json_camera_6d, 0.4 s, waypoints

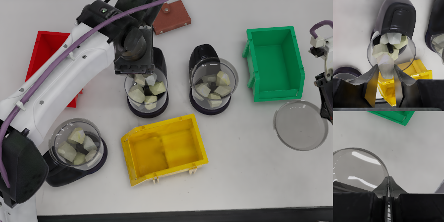R 324 0 751, -16 -4 99, 91 -39 14, 3. L -61 -89 804, 7 1 100, 100 -1 -7, 25. Camera 868, 0 -36 -93
{"right": {"position": [0.324, 0.000, 0.751], "rotation": [-0.381, -0.920, -0.096, 0.910, -0.391, 0.136], "gripper": 0.003}, "left": {"position": [-0.061, -0.089, 0.804], "rotation": [-0.006, -1.000, 0.008, 0.998, -0.007, -0.066], "gripper": 0.025}}

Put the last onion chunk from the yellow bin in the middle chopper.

{"right": {"position": [0.323, 0.000, 0.751], "rotation": [-0.378, -0.921, -0.094, 0.911, -0.389, 0.138], "gripper": 0.001}, "left": {"position": [-0.065, -0.093, 0.810], "rotation": [0.017, -1.000, 0.003, 0.998, 0.017, -0.061], "gripper": 0.020}}
